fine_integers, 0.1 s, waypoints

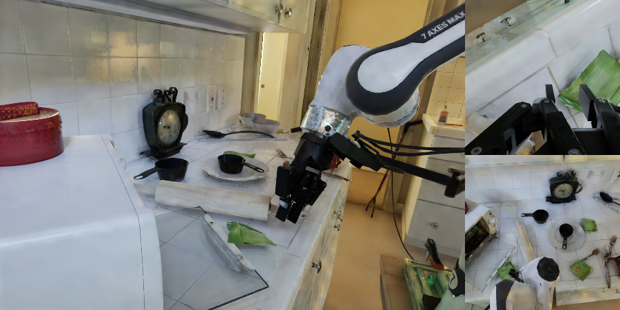R 388 82 63, 23 32 -92, 51 76 39, 32. Camera 323 639 360, 30 -90 -31, -94 -34 6
38796,8199,6293,8661,28323,5773,3160

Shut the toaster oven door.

38395,11808,6894,7506,28591,6920,41
